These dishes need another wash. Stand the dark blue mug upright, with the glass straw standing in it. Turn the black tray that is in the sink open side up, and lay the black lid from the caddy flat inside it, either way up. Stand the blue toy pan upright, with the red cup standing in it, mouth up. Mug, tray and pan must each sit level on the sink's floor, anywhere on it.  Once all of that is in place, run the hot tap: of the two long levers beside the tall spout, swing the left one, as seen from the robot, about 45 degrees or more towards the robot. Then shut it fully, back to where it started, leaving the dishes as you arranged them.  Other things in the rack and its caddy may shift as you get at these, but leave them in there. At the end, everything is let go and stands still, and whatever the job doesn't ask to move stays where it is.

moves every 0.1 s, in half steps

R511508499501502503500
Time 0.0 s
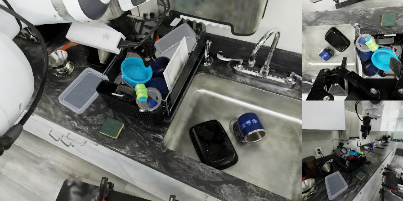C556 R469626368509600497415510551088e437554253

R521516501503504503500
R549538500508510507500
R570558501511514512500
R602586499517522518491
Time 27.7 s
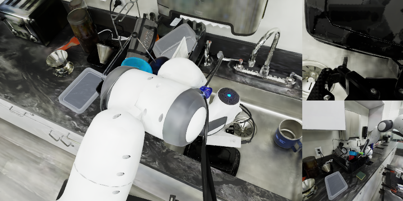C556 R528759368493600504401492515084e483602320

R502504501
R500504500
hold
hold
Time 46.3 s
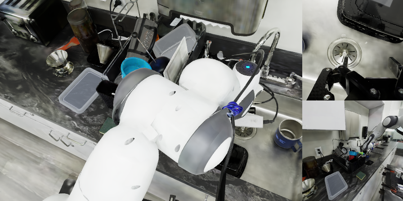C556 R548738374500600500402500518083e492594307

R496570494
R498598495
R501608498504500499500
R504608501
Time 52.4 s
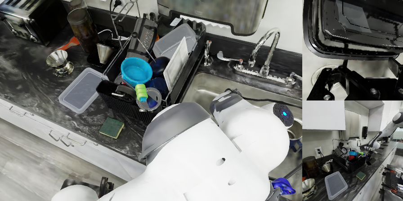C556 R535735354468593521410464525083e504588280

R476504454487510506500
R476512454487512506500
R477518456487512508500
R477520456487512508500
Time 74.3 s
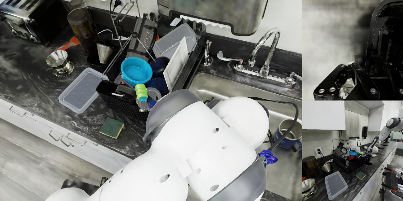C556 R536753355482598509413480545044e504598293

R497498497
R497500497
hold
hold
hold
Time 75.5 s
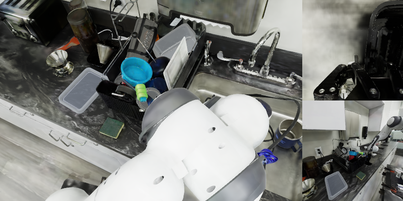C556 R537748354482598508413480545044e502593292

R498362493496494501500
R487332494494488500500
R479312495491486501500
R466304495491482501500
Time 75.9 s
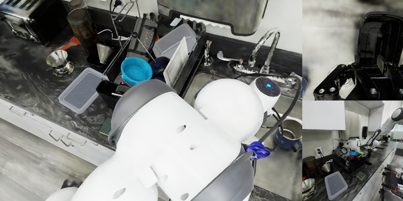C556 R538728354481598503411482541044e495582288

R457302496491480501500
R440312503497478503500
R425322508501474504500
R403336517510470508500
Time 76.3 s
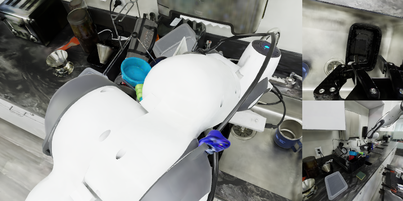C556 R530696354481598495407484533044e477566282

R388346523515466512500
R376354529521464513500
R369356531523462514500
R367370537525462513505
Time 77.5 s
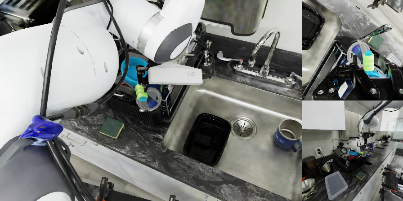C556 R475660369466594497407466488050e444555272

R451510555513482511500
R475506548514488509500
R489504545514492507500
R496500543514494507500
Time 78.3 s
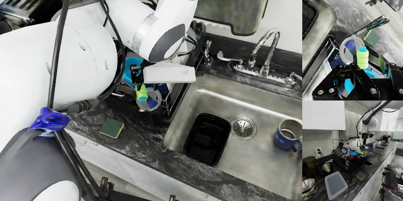C556 R470662373463593499409464483050e445555274

R499498527508496503500
R500498517
R499498508
hold
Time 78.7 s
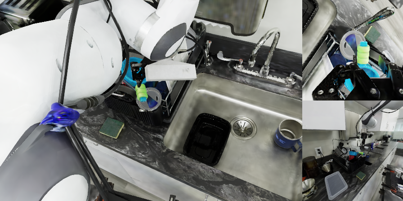C556 R470662376462593501409463480050e447555275

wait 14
R499500496
R499502496
R499502496
R499502496
R495516496
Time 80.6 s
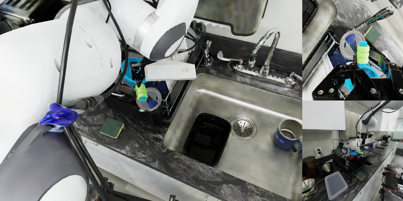C556 R470662375462593501409463480050e446555275

R488528498
R479554499499502502500
R471574505
R468580508
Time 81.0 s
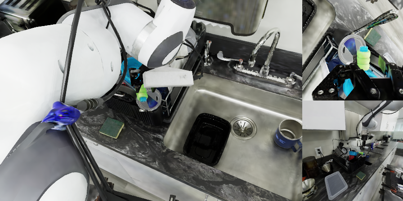C556 R468668373462593500409463481050e447555275

R468576512
R476558515
R482542517
R488526517
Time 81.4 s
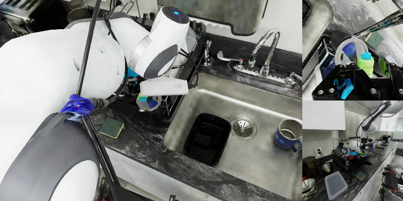C556 R465676373462593499409463481050e448556277

R492516518
R494510517
R494508517
R494508517502500501460
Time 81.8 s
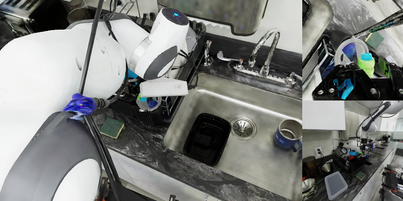C556 R464676373462593500409463481048e449556277

R494508517502500501460
R495508515501500503460
R496506511501500503464
R497502508499500502466
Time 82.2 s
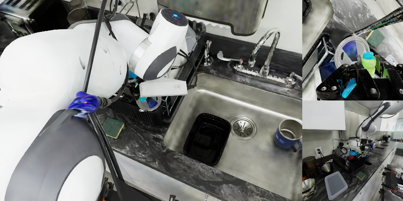C556 R464677374462593500409463480034e449556278

R497500508499500502466
R498490506499500502466
R497482503
R497452497499500497490
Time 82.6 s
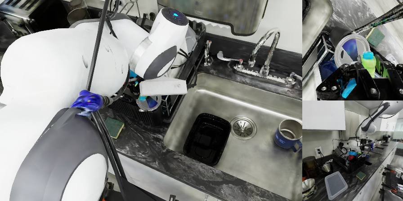C556 R464677376462592501409463480034e449556278

R499426491498500493490
R498396480500500483490
R500374468499498472490
R501384460499498472490
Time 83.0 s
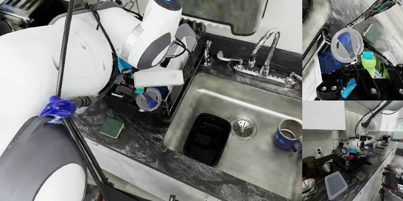C556 R463666377466594502408467480034e444555274

R503402454497498472490
R508438458496500480490
R511466462494500485490
R514488467494500492490
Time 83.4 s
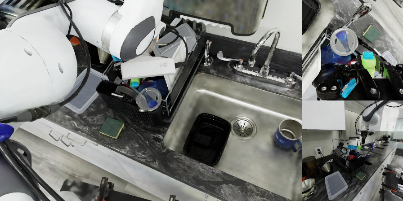C556 R462657375474596503405475479034e435554268

R513498468494500494490
R512498470496500494490
R514496473496500494490
R512494477496500494490
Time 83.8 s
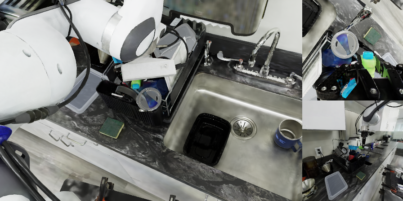C556 R462657373475597501405476480034e435554268

R508492482
R504494489
R502496494
hold
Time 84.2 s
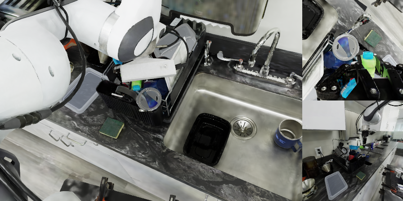C556 R463656371477597500405478480034e433554266

hold
hold
hold
hold
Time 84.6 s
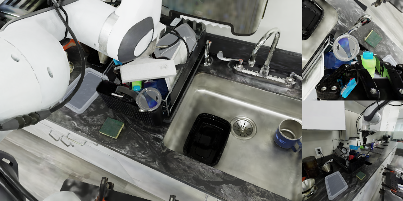C556 R463656371477597500405478480034e433554266

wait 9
R501498504
R501498503
R510490497
R518482491501498496490
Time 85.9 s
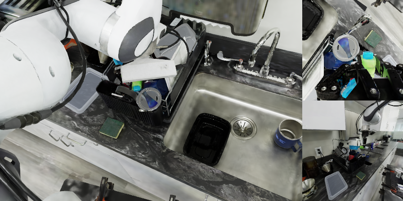C556 R464656371477597500405477480034e433554266

R538464475501498490490
R556448460501496485490
R585440438501494484490
R605438422502492482490
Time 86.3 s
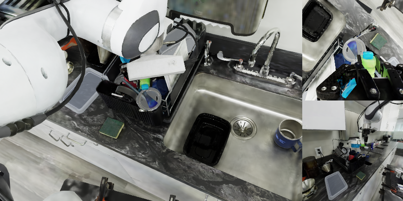C556 R473651367483599500403484480034e431554264

R627460413503492486490
R637482408503492491490
R646514406505492498490
R650540408505492504490
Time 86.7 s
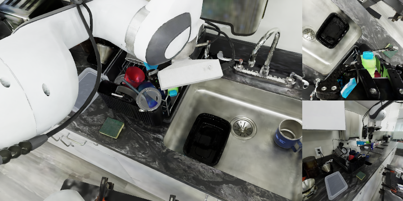C556 R495647355488599500403489478034e431554262

R653558413504492506490
R655568424506492506490
R651582436506490506490
R649590443505490504490
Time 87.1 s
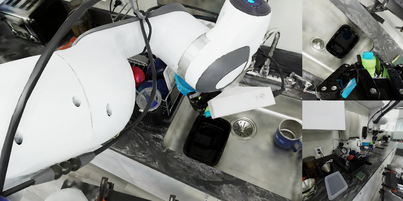C556 R515654343486599501404486477034e439553264

R642604456504490501490
R638616463504488499490
R631632471503488497490
R627642474502486494490
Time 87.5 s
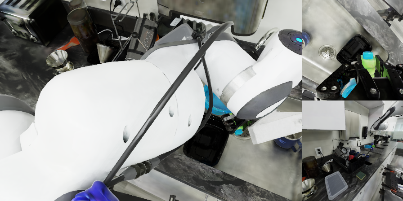C556 R538672333486599502404487474034e458556270

R625650475500486494490
R624652477500486494490
R622654476500486494490
R623656475501486492490
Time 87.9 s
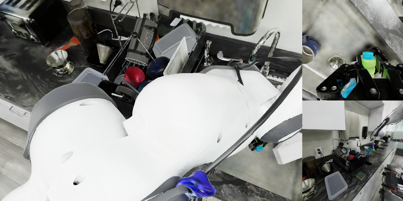C556 R553691329489599501405489470034e474562275

R615660472501486490490
R605664471499488489490
R588670471499488489490
R577674473499488489490
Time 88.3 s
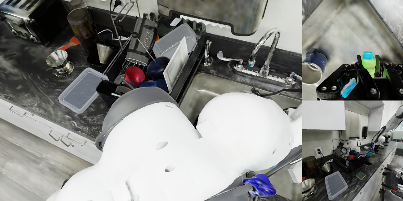C556 R569717323494600500406494467034e493576280

R559668476499488489490
R548660478499488489490
R535638484499490489490
R527620490499492491490
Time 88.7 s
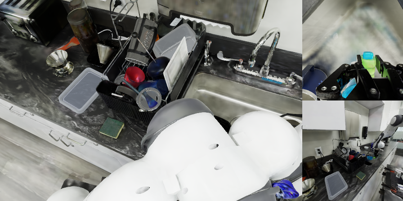C556 R574738320497600500407497465034e504589283

R518592496500492494490
R515572499499494496490
R511548499499494496490
R510534497499494496490
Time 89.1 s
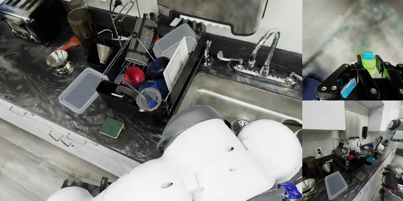C556 R576751320498600501407498464034e509598285

R508520496498494495490
R506512496498494495490
R504510495498494495490
R502510494497494497490
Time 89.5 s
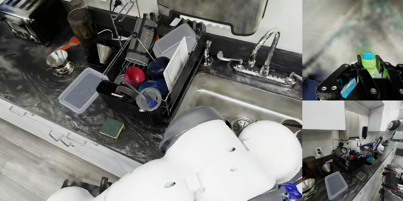C556 R576752320498600501407499464034e509600285

R502510494499494497531
R502508494499494497531
R502508494499494497531
R499506496499496497522
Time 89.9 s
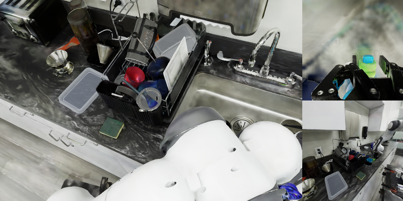C556 R577753319499600501407499462057e509600285

R498504499499498497512
hold
R497496501
R498496499
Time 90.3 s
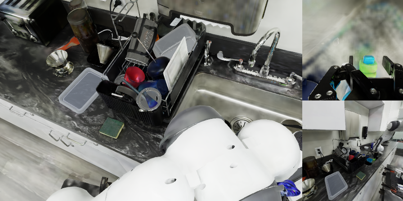C556 R577754319500600500408500461064e509601286

R497496497
R497496497
R496496499
R496496499
R496496499
R496496499
R496496499
R496496499
R496496499
R496496499
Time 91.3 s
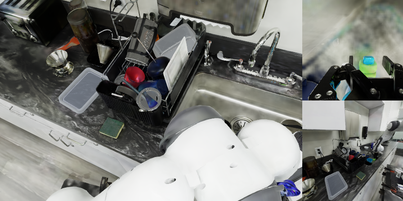C556 R577753319500600500408500461064e509601286

R498496499
hold
hold
hold
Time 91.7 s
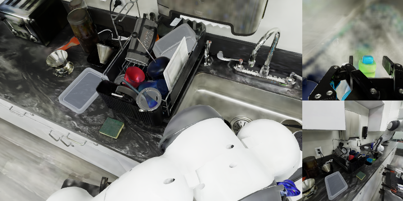C556 R577753319500600500408500461064e509600286

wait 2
R499492502
R499482502
R494456506
R487434508
R470400515497504503500
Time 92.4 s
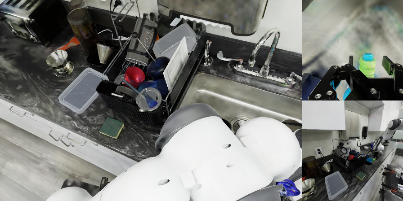C556 R577749319502600500408502462064e508598285

R452372522496506505500
R428348532494510504494
R410332539492512504494
R394326544490514503492
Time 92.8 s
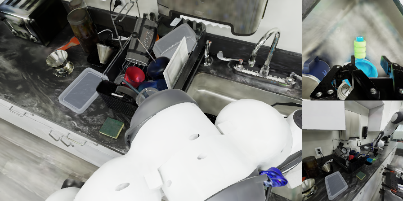C556 R572731324501600500406501466058e499584284

R385324545490516503500
R381330546490516503493
R381336544492516504500
R375348550496516507493
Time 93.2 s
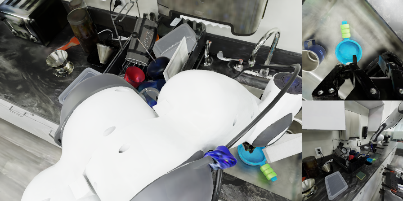C556 R557706333500600497404499473051e480568282

R370358557499516508500
R362370569504516512494
R358380576508514513500
R356386580509514516494
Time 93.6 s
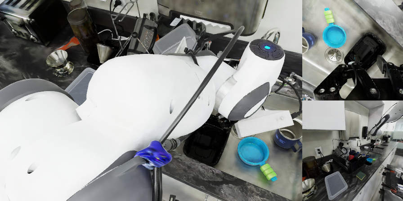C556 R535685345494600500402494481043e463559276

R356388582509514516500
R355388583509514516493
R356388586510512514500
R356392588510512514493
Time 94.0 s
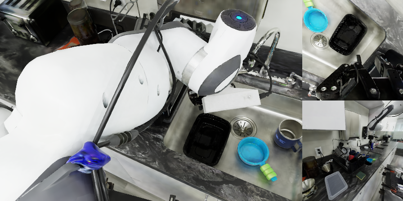C556 R514669358487599506401488488035e451555271

R355396590510514514500
R353414595509516516500
R353428602507516515500
R354452613505516516500
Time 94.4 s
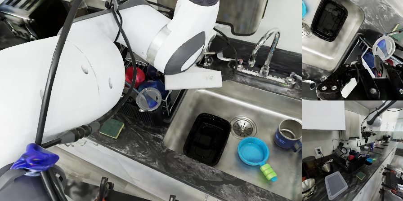C556 R492658371482597513402482495032e443554268

R353470621504518518500
R357488628504518518500
R363504635505518516500
R376526633504516514500
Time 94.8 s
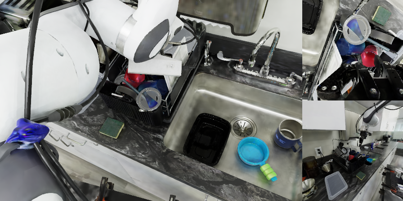C556 R469657386476596517403476504032e442554270

R386542628504514514500
R410552613502510511500
R428554598503506510500
R452542579502504507500
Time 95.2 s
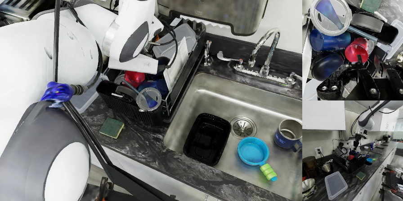C556 R456664396474595518404473508032e445556278

R468530563
R482514551
R490502541
R494494536
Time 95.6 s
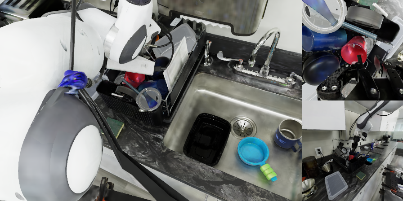C556 R453668400473594519405471509032e447557282

R495492532
R493492532
R494494530
R495496526
